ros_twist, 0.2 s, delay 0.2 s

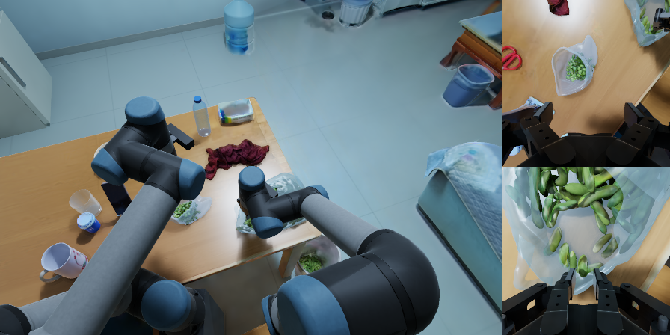R 287 -12 68, 0 0 -100, -75 -66 0, 23. L 328 226 299, -2 2 -100, -68 -73 0, 85. Camera -116 11 1027, 55 -3 -84, -6 -100 0

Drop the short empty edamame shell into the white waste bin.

right_twist: {linear: {x: -0.002, y: -0.003, z: -0.003}, angular: {x: 0.00, y: 0.01, z: -0.01}}
right_gripper: {position: 0.023}
left_twist: {linear: {x: 0.000, y: 0.000, z: 0.000}, angular: {x: 0.00, y: 0.00, z: 0.00}}
left_gripper: {position: 0.085}
